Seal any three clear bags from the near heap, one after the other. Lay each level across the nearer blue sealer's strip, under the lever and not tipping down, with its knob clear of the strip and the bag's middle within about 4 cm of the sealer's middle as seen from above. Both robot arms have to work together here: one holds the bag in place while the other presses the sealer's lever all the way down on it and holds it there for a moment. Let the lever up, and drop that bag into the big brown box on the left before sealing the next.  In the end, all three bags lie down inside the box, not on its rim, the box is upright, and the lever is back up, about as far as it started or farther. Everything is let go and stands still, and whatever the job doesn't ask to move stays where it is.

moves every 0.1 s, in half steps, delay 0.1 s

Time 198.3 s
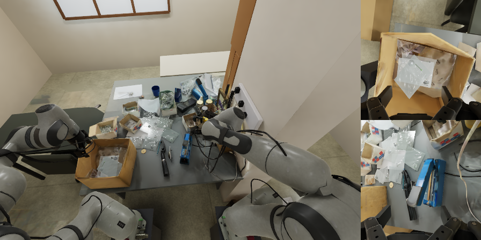C551 R518704380453585523587549494088e581606260 L360699359501600500478500597087e381620241

done
